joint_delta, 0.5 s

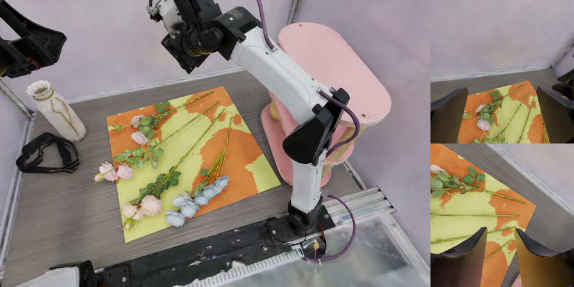R joints 31 107 127 -54 10 -16, 437 -82 339, 78 28 -56, 52 -80 31, 37. L joints -9 71 94 -22 12 -17, 362 206 488, 94 -35 2, -34 -90 28, 86. Camera -124 -3 736, 55 -15 -82, -28 -96 0

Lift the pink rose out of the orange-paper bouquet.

R489563538452442356500 L546510424567492542500
